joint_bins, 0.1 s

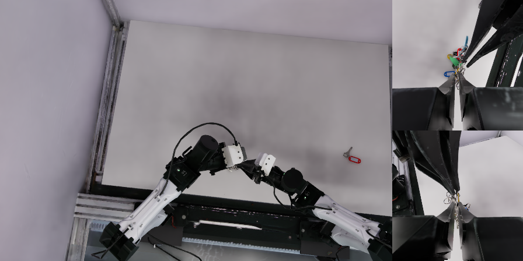R joints 57 73 35 30 -11 -1, 194 49 204, 37 92 -13, 93 -37 -1, 1. L joints -36 60 54 -36 25 24, 203 89 209, 29 -75 -60, -94 -34 -3, 3. Camera 11 173 1369, 23 3 -97, 11 -99 0

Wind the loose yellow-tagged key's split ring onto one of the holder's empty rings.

128 128 128 129 126 128 0 125 125 126 130 121 120 0
